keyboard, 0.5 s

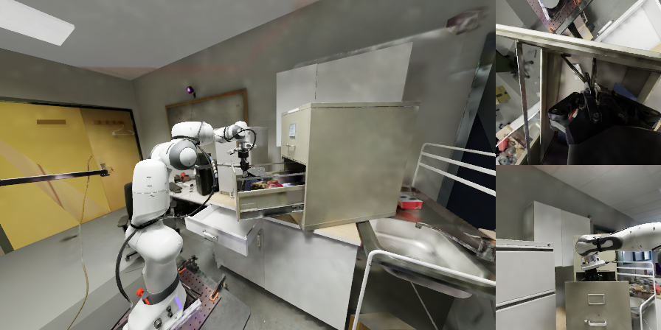R -32 279 904, 4 98 -17, -34 17 93, 19. Camera 637, -1 23 97, 100 4 0

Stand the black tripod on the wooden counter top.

> r6 x19
